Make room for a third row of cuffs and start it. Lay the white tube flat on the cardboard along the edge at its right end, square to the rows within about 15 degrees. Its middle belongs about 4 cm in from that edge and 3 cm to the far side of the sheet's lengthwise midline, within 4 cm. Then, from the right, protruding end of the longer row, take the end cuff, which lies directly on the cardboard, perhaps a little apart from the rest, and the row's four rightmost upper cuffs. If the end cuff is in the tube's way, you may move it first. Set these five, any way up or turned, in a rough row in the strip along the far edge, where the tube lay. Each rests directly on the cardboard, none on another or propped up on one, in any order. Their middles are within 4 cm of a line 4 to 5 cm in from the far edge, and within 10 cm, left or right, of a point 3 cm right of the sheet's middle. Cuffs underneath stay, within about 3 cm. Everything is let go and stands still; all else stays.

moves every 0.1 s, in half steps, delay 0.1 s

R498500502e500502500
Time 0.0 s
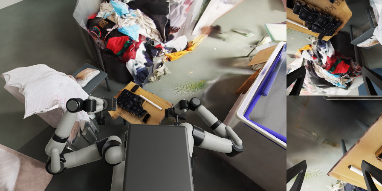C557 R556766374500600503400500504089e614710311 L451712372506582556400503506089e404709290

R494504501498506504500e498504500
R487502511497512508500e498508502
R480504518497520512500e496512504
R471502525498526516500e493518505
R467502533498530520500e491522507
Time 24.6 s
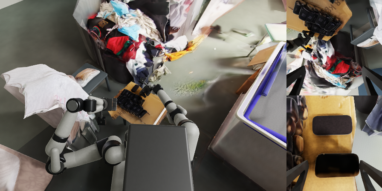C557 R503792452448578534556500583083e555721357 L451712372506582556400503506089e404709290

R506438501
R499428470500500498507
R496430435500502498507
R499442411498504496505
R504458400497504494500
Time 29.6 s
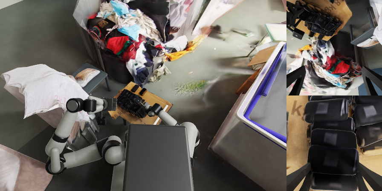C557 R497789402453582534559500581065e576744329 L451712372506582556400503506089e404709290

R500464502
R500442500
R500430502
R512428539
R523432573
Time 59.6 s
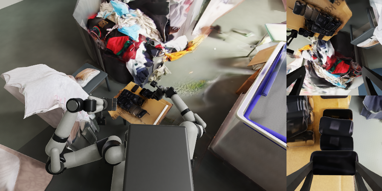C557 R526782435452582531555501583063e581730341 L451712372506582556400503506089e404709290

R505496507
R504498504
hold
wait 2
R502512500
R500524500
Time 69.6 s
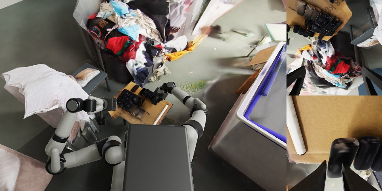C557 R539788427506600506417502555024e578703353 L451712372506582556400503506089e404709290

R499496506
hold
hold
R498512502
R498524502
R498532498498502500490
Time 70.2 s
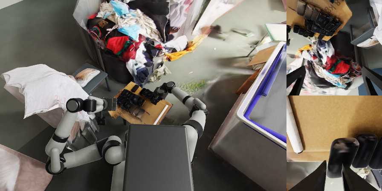C557 R538788429505600508416500555024e578703354 L451712372506582556400503506089e404709290

R500534496
R498532500
R498522500
R498516498
R500514500
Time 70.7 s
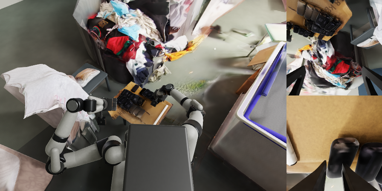C557 R538795429506600507417501556024e575707354 L451712372506582556400503506089e404709290

R502510500500502500518
R502506496500502500518
R500502498500500500515
hold
hold
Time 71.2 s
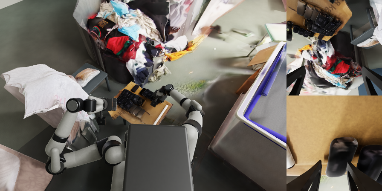C557 R538796429505600508417500556040e574707354 L451712372506582556400503506089e404709290

R504502498
hold
R500488500
R500476500
R502464500
R508454501
R514424497500502498540
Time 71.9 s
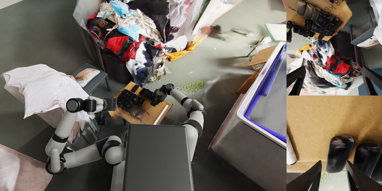C557 R537792428504600507417499555040e577705353 L451712372506582556400503506089e404709290

R521398492500502498540
R546388484500502498536
R565394474500502496517
R585412458500502496507
R591422451
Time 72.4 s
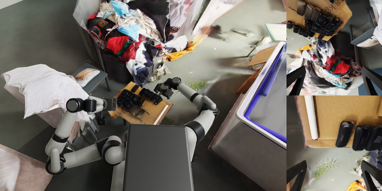C557 R543768424503600508416498555088e588692348 L451712372506582556400503506089e404709290

R563456470
R529484491
R496500496
R494504495
R497504494
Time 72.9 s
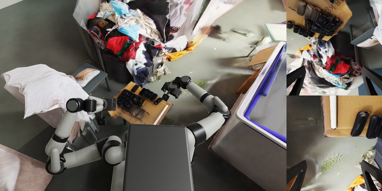C557 R554759420505599509418499557089e595683341 L451712372506582556400503506089e404709290

R497504494
R498504496
hold
hold
hold
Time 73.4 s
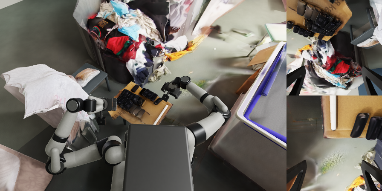C557 R554760419505600509417499556089e595684341 L451712372506582556400503506089e404709290

hold
hold
hold
hold
hold
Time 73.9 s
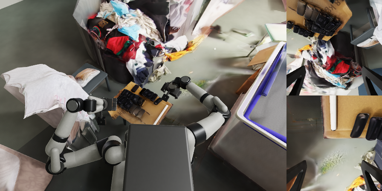C557 R554760419505600509417499556089e595684341 L451712372506582556400503506089e404709290

hold
hold
hold
hold
hold
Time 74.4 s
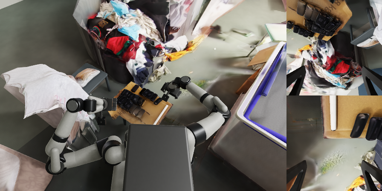C557 R554760419505600509417499556089e595684341 L451712372506582556400503506089e404709290

done
